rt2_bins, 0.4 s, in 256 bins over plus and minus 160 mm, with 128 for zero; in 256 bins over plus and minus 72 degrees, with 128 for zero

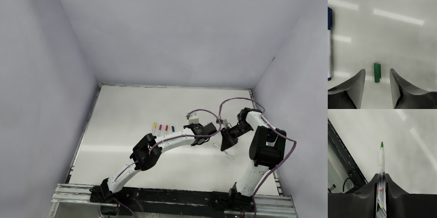R 256 -270 80, -22 64 -73, 56 -53 -64, 9. L 325 -108 57, 63 9 -77, 22 -97 6, 38. Camera -118 25 978, 57 4 -82, 5 -100 -1

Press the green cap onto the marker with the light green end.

0 128 128 128 128 128 128 255 128 129 128 128 128 128 145
